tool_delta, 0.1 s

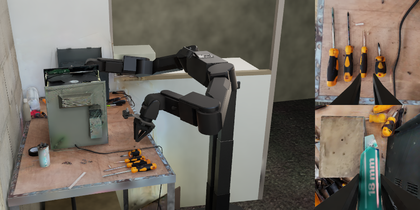R -478 684 2157, -48 87 -8, -18 -1 98, 32. L -86 679 1446, -39 91 -13, -31 0 95, 19. Base. Camera 783, 0 34 94, 100 0 0

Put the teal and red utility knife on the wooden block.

R521482503501501499468 L501487476500509502501 B500500502
